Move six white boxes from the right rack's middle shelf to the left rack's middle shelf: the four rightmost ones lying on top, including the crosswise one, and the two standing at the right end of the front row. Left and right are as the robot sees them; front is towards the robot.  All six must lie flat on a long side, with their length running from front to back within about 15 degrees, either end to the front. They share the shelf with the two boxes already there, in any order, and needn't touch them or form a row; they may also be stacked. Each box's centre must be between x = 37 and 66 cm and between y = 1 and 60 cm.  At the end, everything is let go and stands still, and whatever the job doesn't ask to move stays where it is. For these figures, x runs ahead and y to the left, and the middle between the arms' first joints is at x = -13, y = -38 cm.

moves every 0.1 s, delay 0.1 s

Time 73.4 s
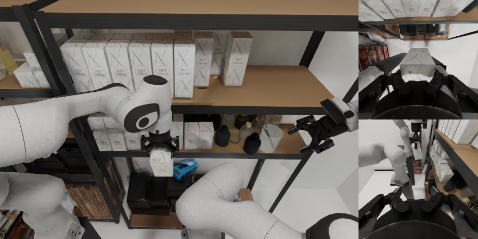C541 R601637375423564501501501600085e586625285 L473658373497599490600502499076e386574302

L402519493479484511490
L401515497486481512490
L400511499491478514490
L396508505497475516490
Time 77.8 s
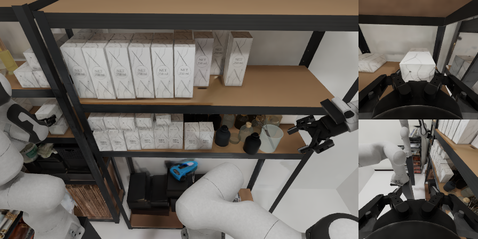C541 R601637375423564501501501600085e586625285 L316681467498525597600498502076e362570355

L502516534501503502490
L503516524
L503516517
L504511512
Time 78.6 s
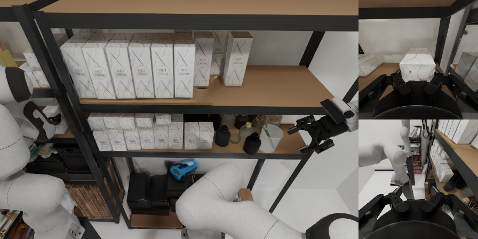C541 R601637375423564501501501600085e586625285 L315687475499525597600501501076e364574369

L505503506
L505503506
L505503505
L504502503
L503502501
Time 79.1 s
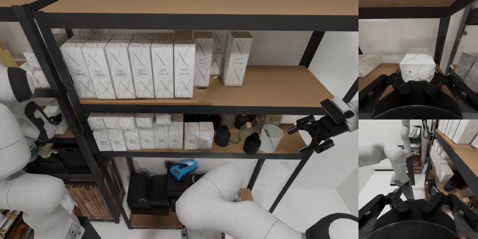C541 R601637375423564501501501600085e586625285 L316687477500524597600500500076e364575370

L502502499
L501502499
L501502499
L502502498499500500514
L502502498499500500509
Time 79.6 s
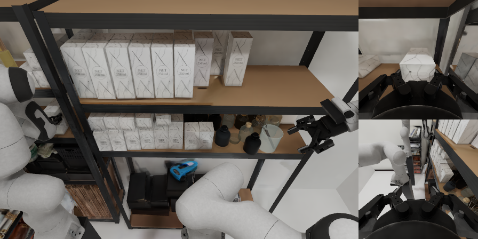C541 R601637375423564501501501600085e586625285 L316687477500524597600500500076e364575370

L502502498499500500509
L502502497499500500505
L500499490
L499497484
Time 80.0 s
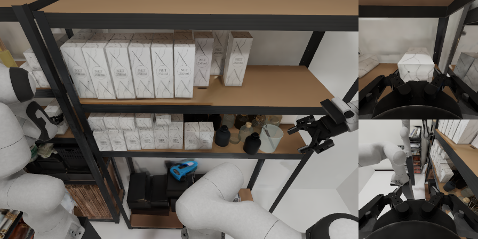C541 R601637375423564501501501600085e586625285 L317687477501524597600499499085e364575370

L500492470
L502487458499500500500
L500476448488502495500
L497466442477503489500
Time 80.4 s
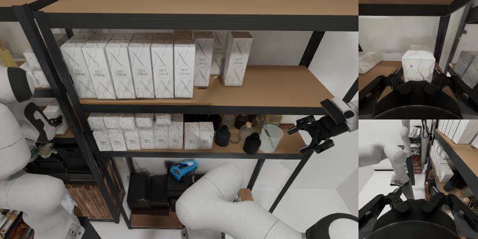C541 R601637375423564501501501600085e586625285 L316690471501530595600498500085e363573364

L493456447473502487500
L490450454474500488500
L490455463477500491500
L492467469478499493500
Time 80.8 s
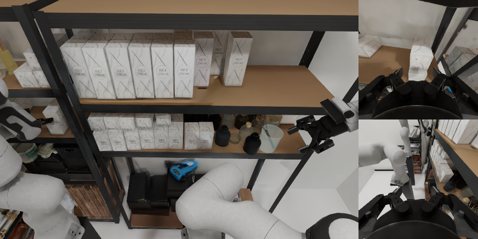C541 R601637375423564501501501600085e586625285 L313680457509558581599483501085e361568346

L494477472478499495500
L497483472479498497500
L497483468478497498500
L495480464478495499500
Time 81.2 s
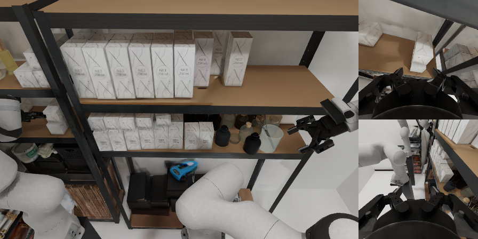C541 R601637375423564501501501600085e586625285 L311675453512574566597478507085e361567336

L495475459476491499500
L496471454475488500500
L501467448472482501500
L504463445471476502500
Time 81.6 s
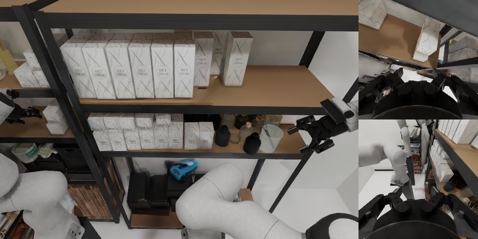C541 R601637375423564501501501600085e586625285 L310671442509591540594480527085e367567329

L514460441471466501500
L522460438472459501500
L536460436478454501500
L546460434483452501500
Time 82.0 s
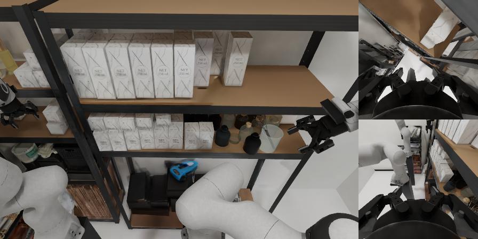C541 R601637375423564501501501600085e586625285 L317663429504599515579488561085e375567322

L556461437491456505500
L562464438498461509500
L569469444504469515500
L574474448508474519500
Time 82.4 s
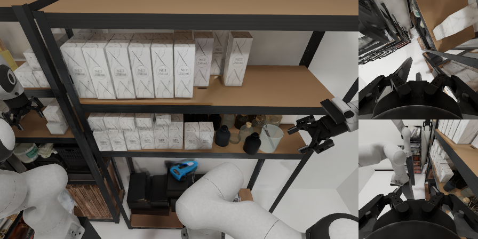C541 R601637375423564501501501600085e586625285 L339650415499600502541498591085e391575305

L577481454509482524500
L578487460509487529500
L579496470508497532500
L578503479507503535500
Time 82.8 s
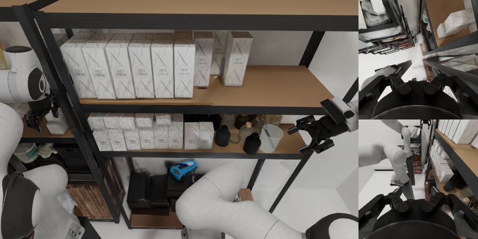C541 R601637375423564501501501600085e586625285 L367643405475597507529500596085e405592285

L575512489506512536500
L571518497505518537500
L568523507506523536500
L568523516508527535500
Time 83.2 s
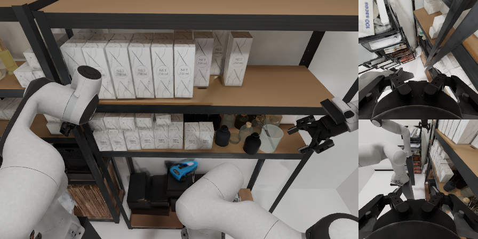C541 R601637375423564501501501600085e586625285 L395648403446581520545508589085e408607273

L568524524510529531500
L568524528512530529500
L567524533515530524500
L566523536516531521500
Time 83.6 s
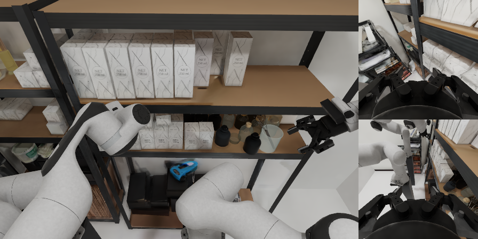C541 R601637375423564501501501600085e586625285 L418656408438563546567514573085e408613269

L564522540518531515500
L562520544520531512500
L559519548521531507500
L555519553521530505500
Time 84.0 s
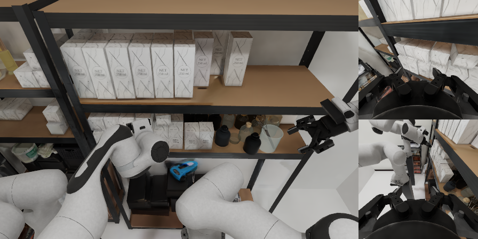C541 R601637375423564501501501600085e586625285 L446666415457548576589510544085e411619268

L547518556520528503500
L541518558519526501500
L532517558517522501500
L527516557515518501500
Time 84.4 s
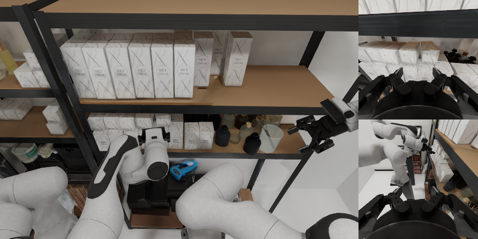C541 R601637375423564501501501600085e586625285 L469673426489536593599500512085e421628271

L517513551512511503500
L510511545509506504500
L500508534507501505500
L493506525505499505500
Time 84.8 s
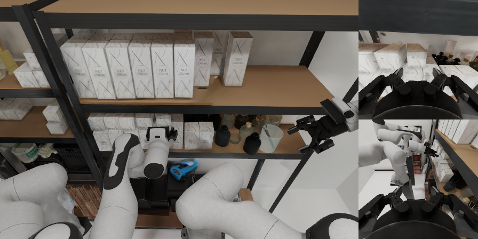C541 R601637375423564501501501600085e586625285 L479676437505528596600495496085e432634280

L488506518505498506500
L485506515505498506500
L483506516505498506500
L482506516505498506500
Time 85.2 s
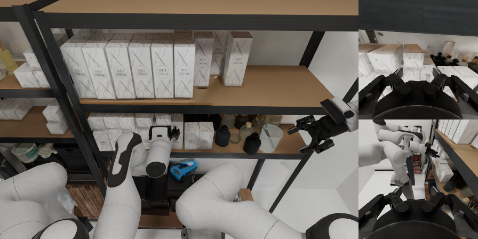C541 R601637375423564501501501600085e586625285 L481676437506528596600495496085e434635282

L483505515504498506500
L486502513504499505500
L492499508503500504500
L497498502
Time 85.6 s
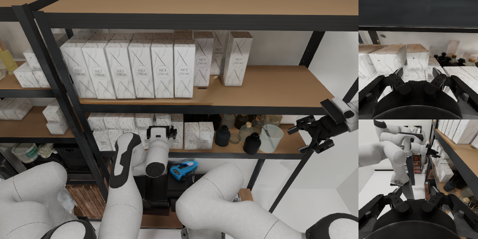C541 R601637375423564501501501600085e586625285 L477678441502525597600499498085e436639283

L500498498
L502499496
L502500496
L501500496
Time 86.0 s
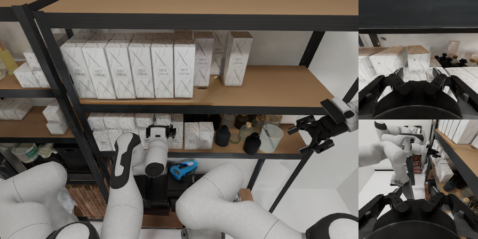C541 R601637375423564501501501600085e586625285 L476677442502523597600501497085e437642283

L501500496
L500500496
L499500497
L498500498
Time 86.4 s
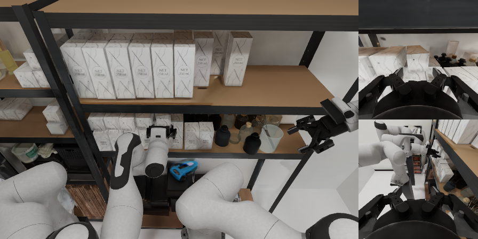C541 R601637375423564501501501600085e586625285 L477677442503523597600501497085e436642283

L497500499
L497500499
L497500500
L497500500
